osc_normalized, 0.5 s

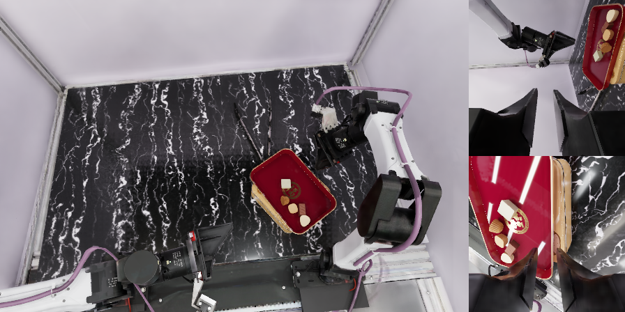R 287 -316 136, 10 48 -87, 46 -80 -39, 26. L 94 -31 273, 18 -98 -11, -6 10 -99, 20. Camera -19 -45 915, 41 -3 -91, -9 -100 -1

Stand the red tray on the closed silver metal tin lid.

[0.026, -0.012, 0.072, -0.005, -0.029, -0.004, 0.38, 0.000, 0.000, 0.000, 0.000, 0.000, 0.000, 0.53]
